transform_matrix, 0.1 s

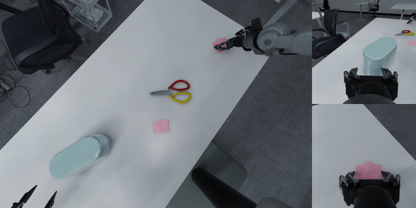R 501 -609 8, 49 -21 -85, -39 -92 0, 89. L 628 419 125, 36 -73 -58, -90 -44 0, 81. Camera 444 -1 755, 14 -16 -98, -75 -66 0
right matrix: 0.782 -0.388 0.488 0.501 -0.328 -0.921 -0.208 -0.609 0.531 0.002 -0.848 0.008; gripper: 0.089
left matrix: 0.254 -0.897 0.361 0.628 -0.517 -0.442 -0.734 0.419 0.818 0.000 -0.576 0.125; gripper: 0.081

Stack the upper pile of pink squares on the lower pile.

right matrix: 0.781 -0.388 0.488 0.501 -0.328 -0.922 -0.207 -0.608 0.531 0.002 -0.848 0.008; gripper: 0.083
left matrix: 0.252 -0.897 0.364 0.629 -0.516 -0.442 -0.734 0.418 0.819 -0.003 -0.574 0.126; gripper: 0.080
